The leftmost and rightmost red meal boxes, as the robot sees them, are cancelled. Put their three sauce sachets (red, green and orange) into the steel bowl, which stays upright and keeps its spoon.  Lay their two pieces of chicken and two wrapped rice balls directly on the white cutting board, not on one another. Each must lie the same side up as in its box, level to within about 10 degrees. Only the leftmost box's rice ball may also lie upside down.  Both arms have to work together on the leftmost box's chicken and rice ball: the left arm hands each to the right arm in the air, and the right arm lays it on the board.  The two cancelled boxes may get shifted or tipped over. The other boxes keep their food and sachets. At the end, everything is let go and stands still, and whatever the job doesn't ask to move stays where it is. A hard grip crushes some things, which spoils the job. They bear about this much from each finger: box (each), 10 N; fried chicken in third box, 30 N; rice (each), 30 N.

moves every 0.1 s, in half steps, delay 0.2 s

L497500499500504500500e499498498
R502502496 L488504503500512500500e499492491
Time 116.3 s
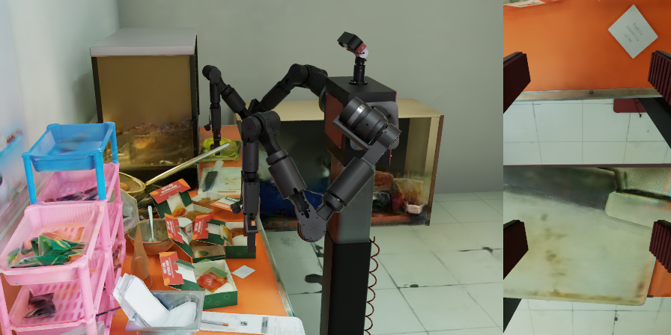C520 R460685801500600499489501599087e503653829 L498683576498600502488497599086e541655553

R502502496 L476506503499522498500e496482482
L468508501499530498500e493472474
L460510496497536499500e493464466
L455514492497540499500e495458461
L454516486499540498500e494452459
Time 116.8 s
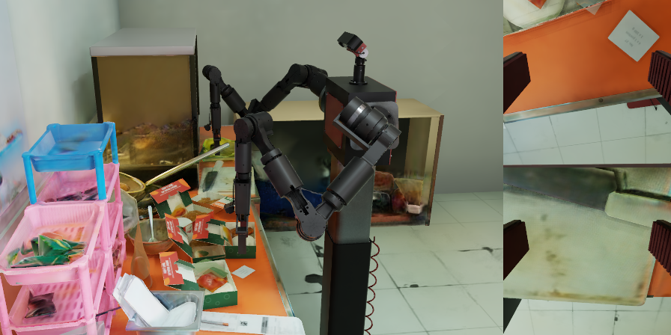C520 R461685801500600499489501599087e503653829 L490685576499600502516499599086e540648547

L451518478499540498500e495448458
L453520470499538498500e496446460
L455522465499534498500e499448463
L458520462499530498500e501450467
L463516459500524500500e501456471
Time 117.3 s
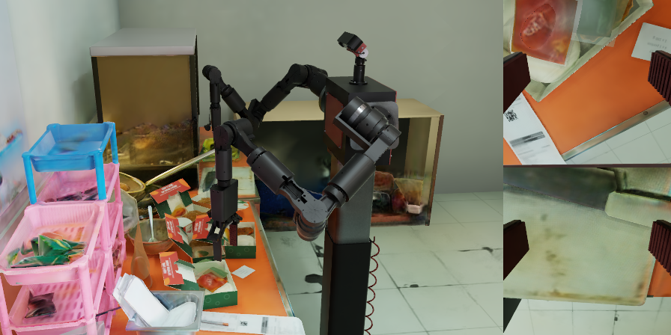C520 R461685801500600499489501599087e503653829 L478689571501600501550498587086e539637538

L469514461498518501500e504464476
L477510470498512501500e504472483
L488506481500508500500e504484491
L496504493e502496496
L500504500
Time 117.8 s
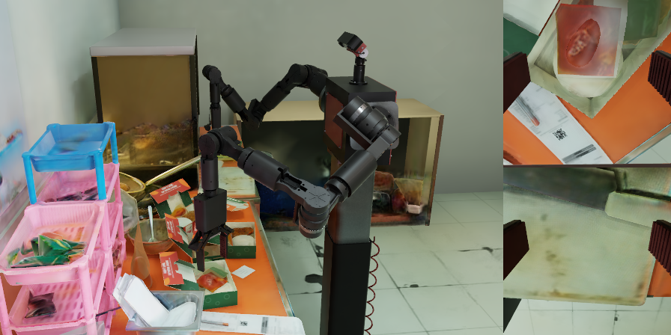C520 R461685801501600499489501599087e503653829 L471691562501600501564499577086e540628533

L501504502
L501504502
L499504503
L499504503
hold
L504518502503502498500e507500496
L508550502510504494500e514496489
L512558500511504491500e514494489
L507532496504502495500e507496493
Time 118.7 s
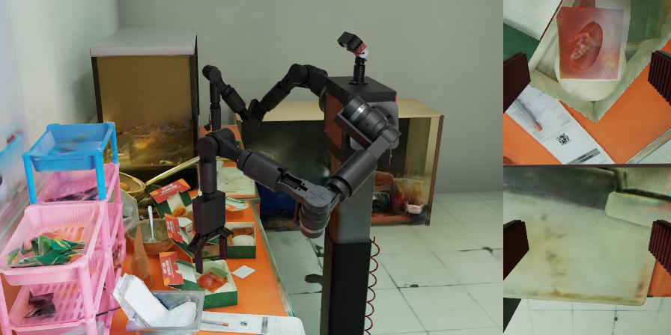C520 R461685801501600499489501599087e503653829 L472698563503600506566494575086e540628532

L502508496
hold
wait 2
L500502500500500500484
L501504502500500500484
L501504502500500500489
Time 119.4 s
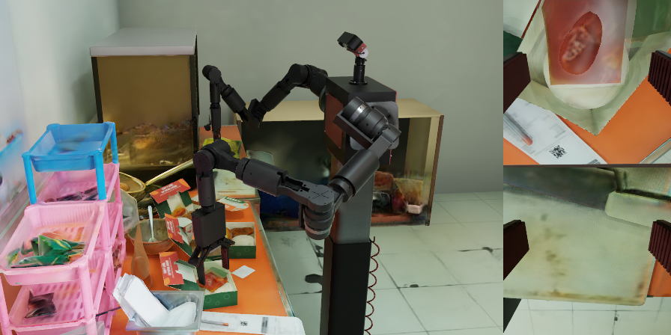C520 R461685801501600499489501599087e503653829 L473701562505600506566492574075e542627531

L499504503
L499506503
L501506502
L500504500
L500504500
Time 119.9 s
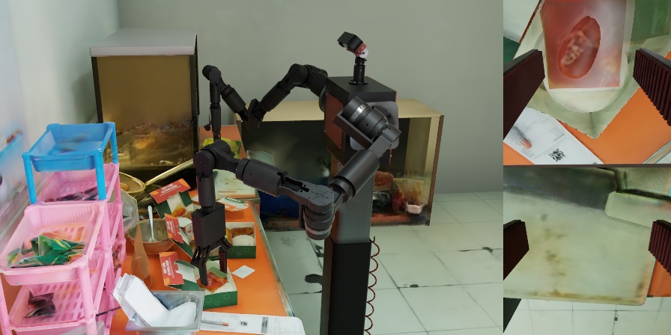C520 R461685801501600499489501599087e503653829 L473701563505600507566492574069e542627531

L501506502
L501506502
L498506501
L500502500
hold
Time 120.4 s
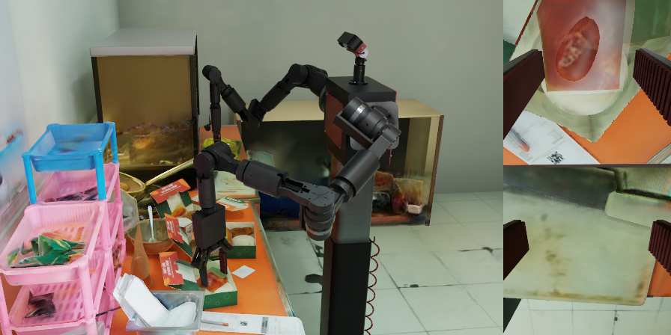C520 R461685801501600499489501599087e503653829 L473703563505600507567492574069e542628531

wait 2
L501506497
L499510494501498502500
L500512496
L502512499
L502506499500500500495
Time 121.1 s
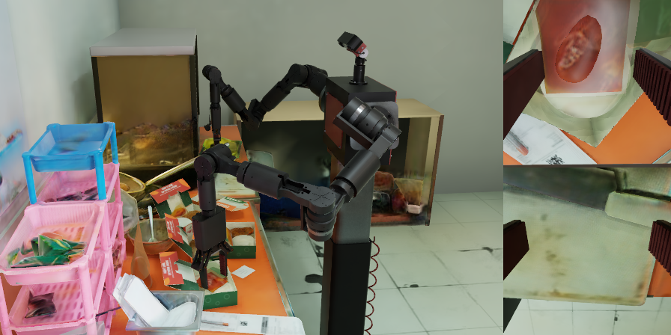C520 R461685801501600499489501599087e503653829 L473705563504600507566492575069e543628531

L500502500500500500495
L500500500500500500495
L500500500500500500494
L500500500500500500494
L500500500500500500494
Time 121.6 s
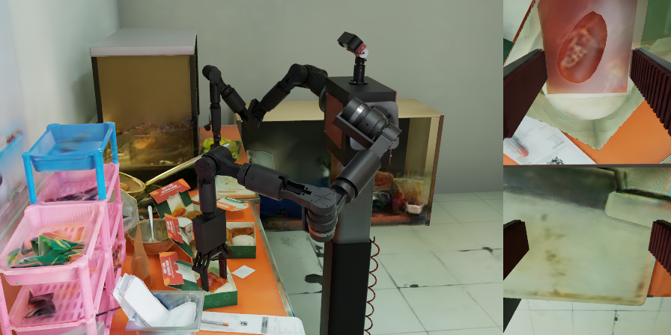C520 R461685801501600499489501599087e503653829 L473705562504600506566493575063e543629531

L500500500500500500494
L500500500500500500495
L500500500500500500495
L500470500500500500507
L500440500
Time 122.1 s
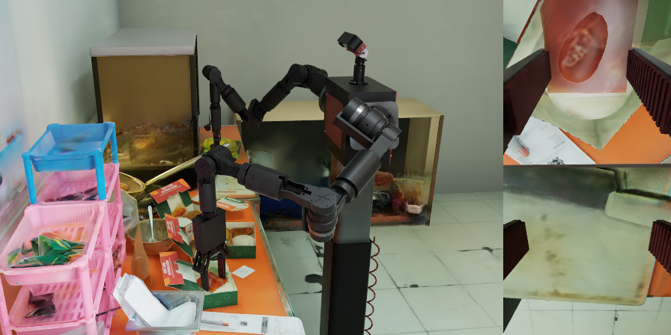C520 R461685801501600499489501599087e503653829 L473705562504600507566492575058e542627531

L480422524500486504500
L457414545501470509500
L450412557500468512500
L450412557498466513500
L450412557499466514500
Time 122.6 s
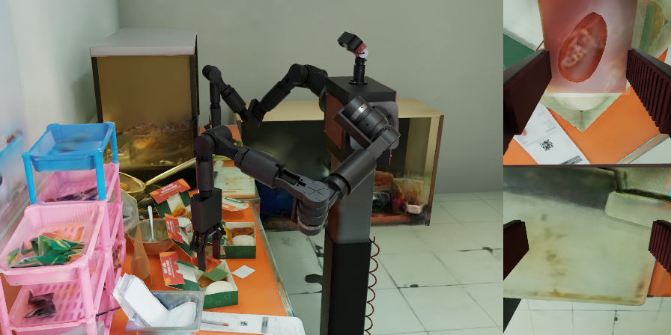C520 R461685801501600499489501599087e503653829 L466686570498600508550494586057e536624534

L450412557501468513500
L472448534500484507500
L490484511
hold
hold
